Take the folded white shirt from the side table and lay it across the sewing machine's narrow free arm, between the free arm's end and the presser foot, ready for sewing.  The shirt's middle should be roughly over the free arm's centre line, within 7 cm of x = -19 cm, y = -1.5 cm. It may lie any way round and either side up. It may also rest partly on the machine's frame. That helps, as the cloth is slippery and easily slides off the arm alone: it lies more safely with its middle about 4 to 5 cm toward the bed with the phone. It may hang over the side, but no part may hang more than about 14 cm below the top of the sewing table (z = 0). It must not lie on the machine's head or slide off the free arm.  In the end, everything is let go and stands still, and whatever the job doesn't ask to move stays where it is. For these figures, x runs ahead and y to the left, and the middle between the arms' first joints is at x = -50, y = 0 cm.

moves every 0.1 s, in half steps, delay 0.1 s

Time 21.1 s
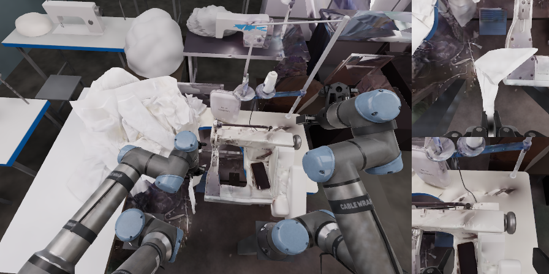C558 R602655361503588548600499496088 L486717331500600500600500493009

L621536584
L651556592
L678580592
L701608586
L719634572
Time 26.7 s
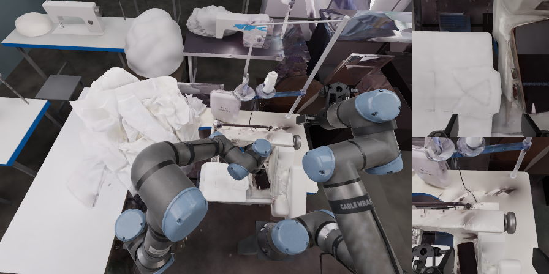C558 R602655361503588548600499496088 L558751344500600500600500493077

L477430502
L486456502
L492474503
L496486503
L499492502
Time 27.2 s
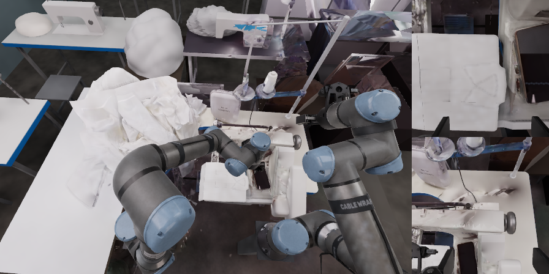C558 R602655361503588548600499496088 L554741344499600500600501493088

L499494502
hold
hold
hold
hold
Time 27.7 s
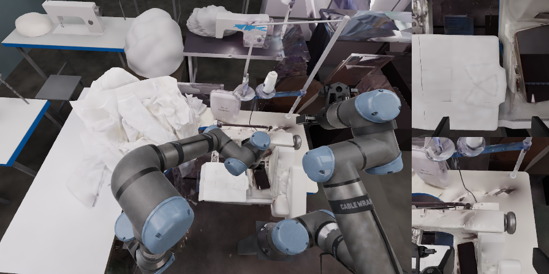C558 R602655361503588548600499496088 L554739345500600500600500493088

hold
hold
hold
hold
hold
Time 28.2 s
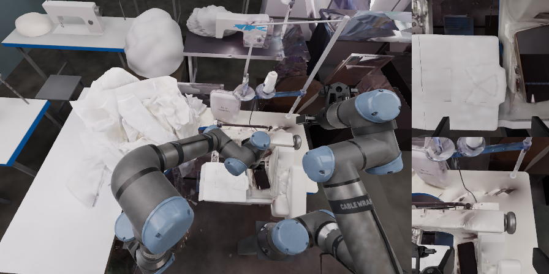C558 R602655361503588548600499496088 L554739345500600500600500493088

hold
hold
hold
hold
hold
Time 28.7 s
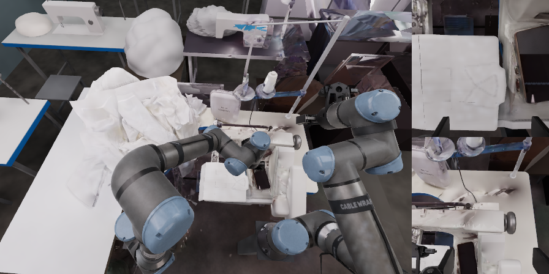C558 R602655361503588548600499496088 L554740345500600500600500493088

done
